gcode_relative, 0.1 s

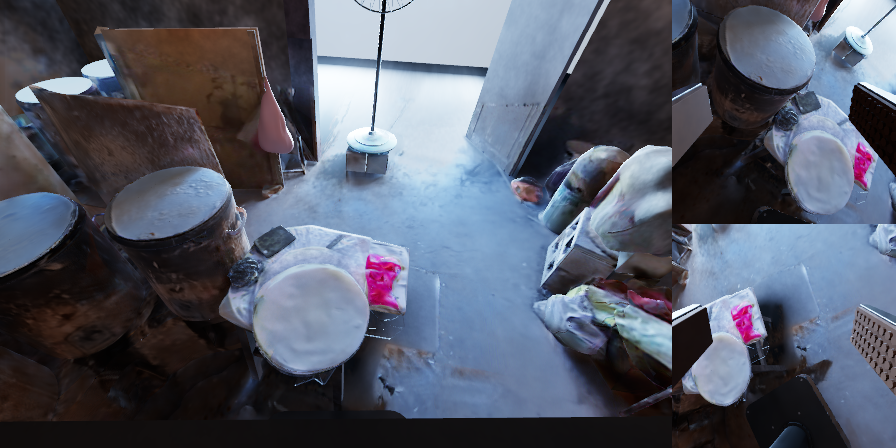R 250 -498 676, 59 1 -81, -49 -79 -36, 75. L 320 529 665, 76 0 -64, 32 -87 38, 75. Base. Camera 22 2 905, 70 0 -71, -1 -100 0

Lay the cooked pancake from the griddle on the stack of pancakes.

M100 (base) 2.0 -3.7 -0.6
